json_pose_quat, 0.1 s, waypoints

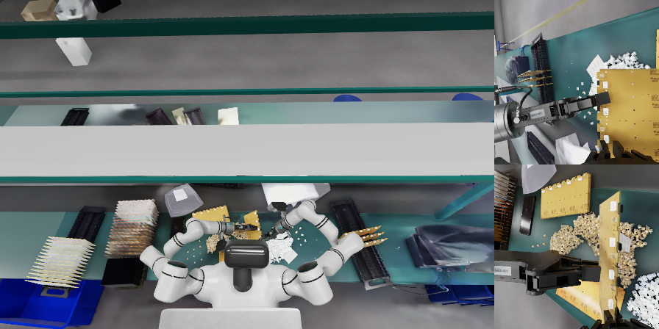R 218 -77 143, -21 57 -79, 28 -74 -61, 6. L 274 -37 169, 19 -78 -59, 3 61 -79, 13. Camera -126 -41 1346, 55 3 -83, 2 -100 -3
{"right": {"position": [0.218, -0.077, 0.143], "rotation": [0.317, -0.931, -0.172, 0.055], "gripper": 0.006}, "left": {"position": [0.274, -0.037, 0.169], "rotation": [0.093, -0.029, 0.892, -0.442], "gripper": 0.013}}

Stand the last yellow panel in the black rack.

{"right": {"position": [0.214, -0.119, 0.146], "rotation": [0.298, -0.929, -0.211, 0.056], "gripper": 0.000}, "left": {"position": [0.269, 0.011, 0.185], "rotation": [0.092, -0.030, 0.894, -0.436], "gripper": 0.054}}
